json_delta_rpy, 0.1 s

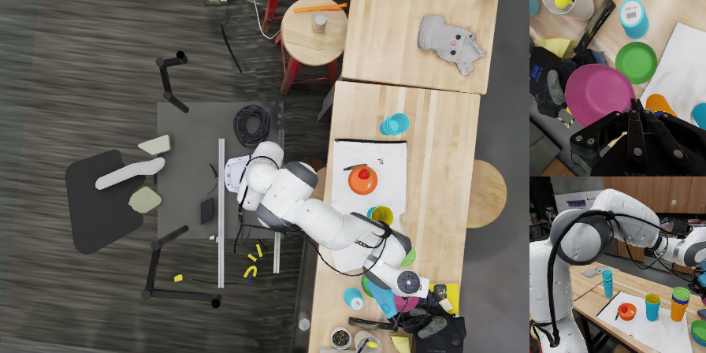R 487 -388 240, 10 -21 -97, -51 83 -23, 3. Camera 54 -4 2015, -2 0 -100, 100 0 -2

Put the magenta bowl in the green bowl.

{"arm": {"position": {"x": -9.4, "y": 1.3, "z": -22.3}, "rotation": {"roll": 0.0, "pitch": 0.0, "yaw": -0.2}, "grip": 0.00}}
